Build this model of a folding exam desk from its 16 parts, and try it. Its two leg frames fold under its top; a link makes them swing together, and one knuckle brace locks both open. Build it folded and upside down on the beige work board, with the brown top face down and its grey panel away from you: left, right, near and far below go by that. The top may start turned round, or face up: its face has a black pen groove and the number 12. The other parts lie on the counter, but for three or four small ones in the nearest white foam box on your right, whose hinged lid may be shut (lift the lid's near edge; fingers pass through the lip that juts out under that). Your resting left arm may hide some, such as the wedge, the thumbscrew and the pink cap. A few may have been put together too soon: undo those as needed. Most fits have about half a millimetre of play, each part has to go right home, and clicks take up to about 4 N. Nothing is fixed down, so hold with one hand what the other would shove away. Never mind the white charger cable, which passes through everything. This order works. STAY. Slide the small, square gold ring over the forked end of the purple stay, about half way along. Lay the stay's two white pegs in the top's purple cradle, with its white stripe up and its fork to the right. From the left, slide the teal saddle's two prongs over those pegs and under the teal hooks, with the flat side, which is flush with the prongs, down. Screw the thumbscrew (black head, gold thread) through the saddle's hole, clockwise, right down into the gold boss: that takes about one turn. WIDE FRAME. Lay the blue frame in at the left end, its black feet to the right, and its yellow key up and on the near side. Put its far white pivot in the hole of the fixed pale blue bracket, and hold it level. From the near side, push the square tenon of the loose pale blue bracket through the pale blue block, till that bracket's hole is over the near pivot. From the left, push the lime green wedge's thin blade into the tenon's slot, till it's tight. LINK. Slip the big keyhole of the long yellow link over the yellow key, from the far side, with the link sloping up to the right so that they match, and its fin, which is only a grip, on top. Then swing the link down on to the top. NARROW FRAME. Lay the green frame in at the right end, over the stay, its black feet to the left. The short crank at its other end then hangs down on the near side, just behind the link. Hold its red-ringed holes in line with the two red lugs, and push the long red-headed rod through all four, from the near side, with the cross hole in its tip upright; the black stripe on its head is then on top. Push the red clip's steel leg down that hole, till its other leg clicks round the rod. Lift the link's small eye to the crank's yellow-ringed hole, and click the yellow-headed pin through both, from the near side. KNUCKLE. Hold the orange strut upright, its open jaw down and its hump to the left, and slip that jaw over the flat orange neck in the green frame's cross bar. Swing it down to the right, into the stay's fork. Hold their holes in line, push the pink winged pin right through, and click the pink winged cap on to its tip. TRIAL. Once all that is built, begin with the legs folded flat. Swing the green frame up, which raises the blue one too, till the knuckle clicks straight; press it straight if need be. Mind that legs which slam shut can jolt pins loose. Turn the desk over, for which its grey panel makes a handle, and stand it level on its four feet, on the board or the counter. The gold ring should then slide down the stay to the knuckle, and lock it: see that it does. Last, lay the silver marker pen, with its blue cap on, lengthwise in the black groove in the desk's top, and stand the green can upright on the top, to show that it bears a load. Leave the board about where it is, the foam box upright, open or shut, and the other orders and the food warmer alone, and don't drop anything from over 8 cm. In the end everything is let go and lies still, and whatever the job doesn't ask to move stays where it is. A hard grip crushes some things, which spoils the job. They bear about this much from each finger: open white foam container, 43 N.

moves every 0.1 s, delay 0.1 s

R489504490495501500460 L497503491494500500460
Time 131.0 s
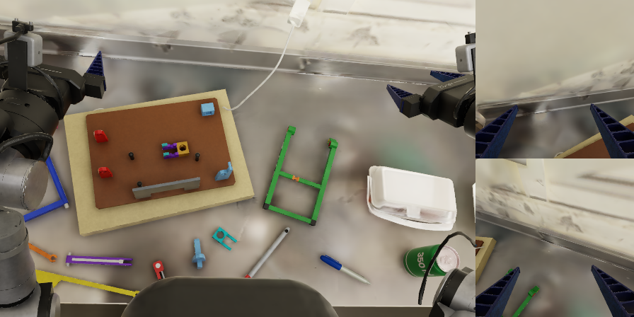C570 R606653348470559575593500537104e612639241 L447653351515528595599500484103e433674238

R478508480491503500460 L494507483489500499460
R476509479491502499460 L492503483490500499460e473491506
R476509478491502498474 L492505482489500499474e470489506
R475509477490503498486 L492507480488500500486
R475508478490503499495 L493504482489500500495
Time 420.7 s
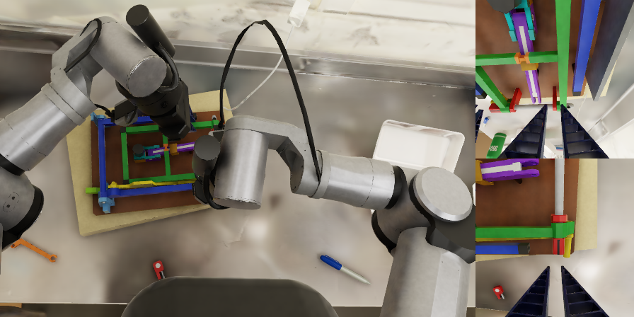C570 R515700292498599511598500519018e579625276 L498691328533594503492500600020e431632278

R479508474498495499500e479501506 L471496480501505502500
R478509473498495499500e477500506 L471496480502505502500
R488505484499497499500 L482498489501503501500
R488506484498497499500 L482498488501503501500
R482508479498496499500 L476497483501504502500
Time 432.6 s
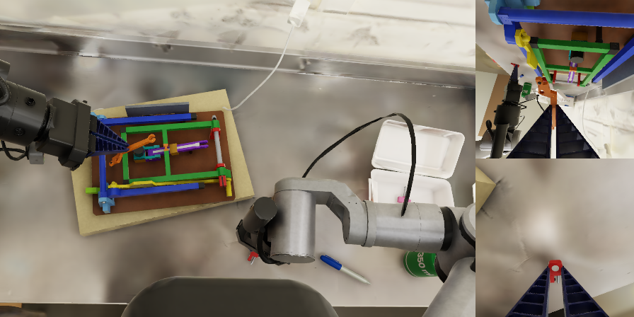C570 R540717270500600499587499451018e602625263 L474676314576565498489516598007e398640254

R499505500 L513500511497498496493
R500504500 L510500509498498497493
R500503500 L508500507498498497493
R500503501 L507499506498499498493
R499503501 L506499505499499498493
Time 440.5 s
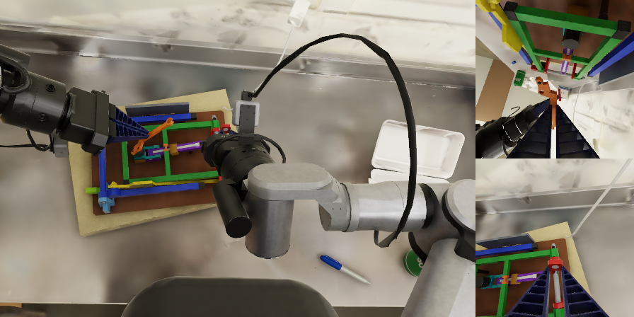C570 R518682330485563576599512509018e591624271 L481676319580559498486522596007e404642259

R491499523510499497490
R492501520510499497490
R495500514507499498490e493511500
R497507508505499498490
R498509507506500498490
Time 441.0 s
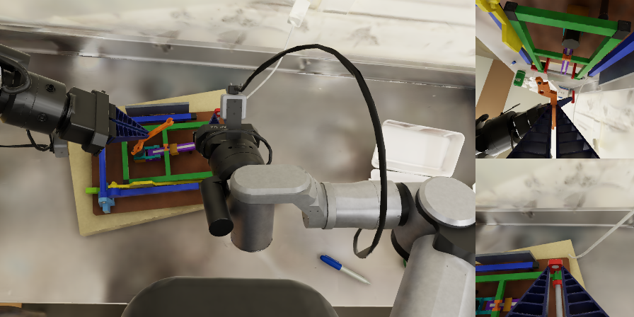C570 R515682338486552584599507512018e587628272 L481676319580559498486522596007e404642259

R499511504505500498490
R500509503504500498490
R500507503503500499490
R500507503503500499490
R499507504504500499490
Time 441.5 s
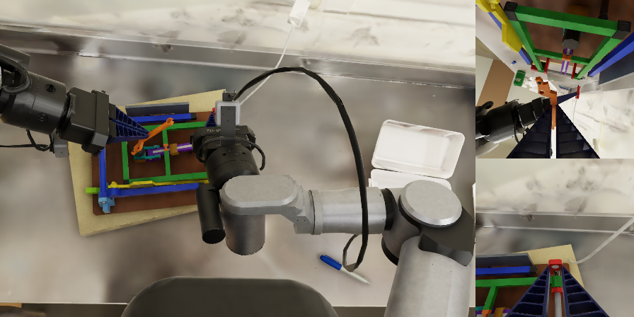C570 R514686340487545588599503513018e585633272 L481676319580559498486522596007e404642259

R499507503503499499490
R500505501
hold
hold
hold
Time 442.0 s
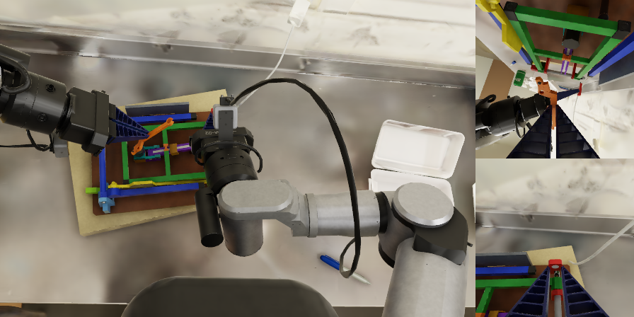C570 R514688340487544589599502514018e584634271 L481676319580559498486522596007e404642259

R499501500502501497490
R497502499502500495490
R496504499501499497490
R500504501
R500503500
hold
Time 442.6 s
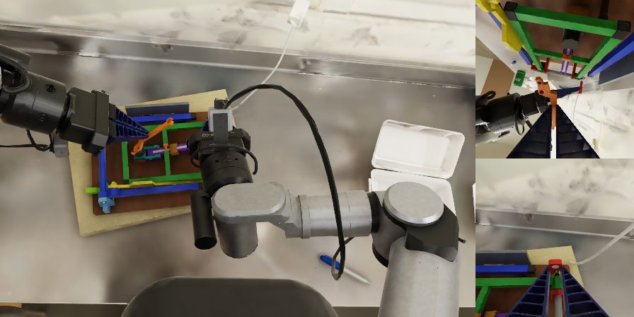C570 R513689340488543590599497514018e582636272 L481676319580559498486522596007e404642259

hold
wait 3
R500501501
R501502501
R500503501
R500504500
